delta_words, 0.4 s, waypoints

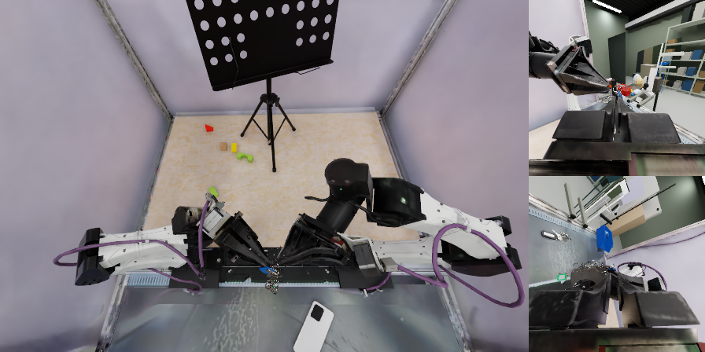R 29 444 58, -60 13 -79, -47 -86 21, 14. L -12 469 55, 69 -44 -58, -63 3 -77, 2. Camera 860, -3 87 48, 100 4 0

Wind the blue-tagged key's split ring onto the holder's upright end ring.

R left 5 down 2 near 10 tipnear 1 ccw 2 close 1 L close 2
